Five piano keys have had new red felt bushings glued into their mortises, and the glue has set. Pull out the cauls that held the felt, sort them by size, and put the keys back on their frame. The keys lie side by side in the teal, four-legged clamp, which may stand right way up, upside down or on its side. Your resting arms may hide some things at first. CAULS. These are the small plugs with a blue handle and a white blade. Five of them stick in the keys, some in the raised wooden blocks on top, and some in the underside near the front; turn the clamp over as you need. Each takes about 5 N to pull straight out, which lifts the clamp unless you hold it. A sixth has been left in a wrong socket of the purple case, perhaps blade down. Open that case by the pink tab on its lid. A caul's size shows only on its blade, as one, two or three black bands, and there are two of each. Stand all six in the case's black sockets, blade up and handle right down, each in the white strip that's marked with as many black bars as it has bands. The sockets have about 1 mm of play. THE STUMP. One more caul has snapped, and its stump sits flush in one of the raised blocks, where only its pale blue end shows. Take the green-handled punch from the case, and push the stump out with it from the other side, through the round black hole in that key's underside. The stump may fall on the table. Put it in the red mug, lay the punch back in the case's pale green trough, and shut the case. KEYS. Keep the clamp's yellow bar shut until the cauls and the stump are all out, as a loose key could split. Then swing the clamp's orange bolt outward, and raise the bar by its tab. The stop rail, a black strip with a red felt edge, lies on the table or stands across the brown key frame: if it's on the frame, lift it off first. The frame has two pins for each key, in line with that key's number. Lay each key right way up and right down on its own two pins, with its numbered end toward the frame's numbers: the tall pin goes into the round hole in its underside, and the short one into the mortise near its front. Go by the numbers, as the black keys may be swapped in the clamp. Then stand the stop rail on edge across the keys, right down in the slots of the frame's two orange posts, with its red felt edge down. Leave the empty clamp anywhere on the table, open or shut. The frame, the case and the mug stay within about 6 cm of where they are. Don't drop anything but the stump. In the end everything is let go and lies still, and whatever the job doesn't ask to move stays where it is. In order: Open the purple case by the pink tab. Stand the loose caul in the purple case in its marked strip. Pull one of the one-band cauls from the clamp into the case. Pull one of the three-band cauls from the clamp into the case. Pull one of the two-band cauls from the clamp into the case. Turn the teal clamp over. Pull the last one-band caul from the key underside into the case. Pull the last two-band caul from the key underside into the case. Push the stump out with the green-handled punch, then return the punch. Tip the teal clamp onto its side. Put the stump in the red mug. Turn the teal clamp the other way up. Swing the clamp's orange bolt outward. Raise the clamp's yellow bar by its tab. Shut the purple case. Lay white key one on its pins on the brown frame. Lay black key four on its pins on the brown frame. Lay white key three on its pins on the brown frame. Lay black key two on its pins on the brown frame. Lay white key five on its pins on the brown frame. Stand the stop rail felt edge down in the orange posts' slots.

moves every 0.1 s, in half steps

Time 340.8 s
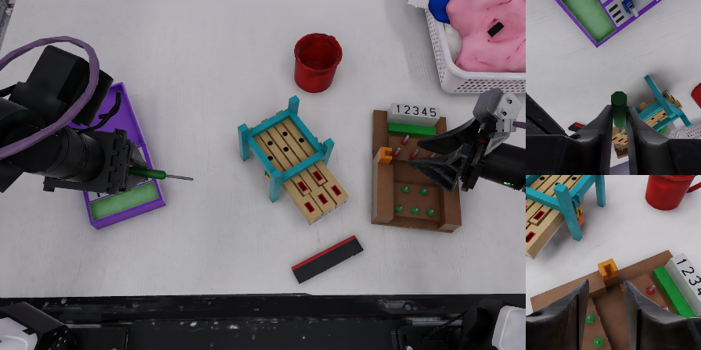C567 R559645328417525549551501586033 L455634315502594534519466592012

L593436592597580558490
L597436593597582558490
L601440592597584560490
L604442589596586561490
L611436589599588560490
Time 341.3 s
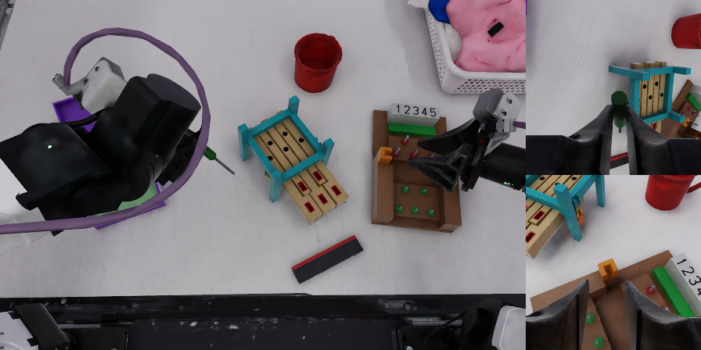C567 R559645328417525549551501586033 L475629325508568573575448541012

L619426588602590557490
L624416585602592555490
L632408579603594553490
L639402573602598551490
L625424556592588541490
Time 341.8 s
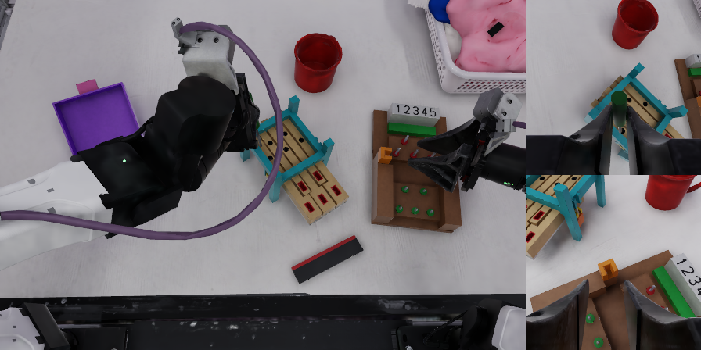C567 R559645328417525549551501586033 L497626338537539584592476471012

L608446544582578534490
L574468531564554516490
L548492519549534505490
L522508515535518496490
L512508516526508491490
